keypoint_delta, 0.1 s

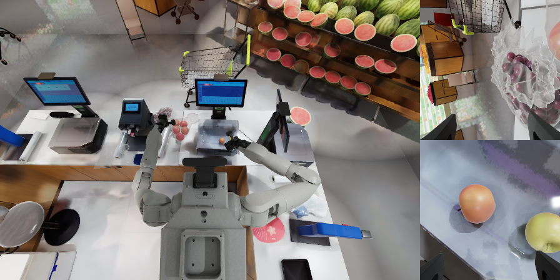R 141 1246 659, -37 77 52, 82 1 57, 75. L -387 1253 916, 9 46 88, -2 89 -46, 59. Camera 1471, -1 88 48, 100 1 0

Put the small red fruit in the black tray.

R494493499493494503500493508 L500500500500504498500495502
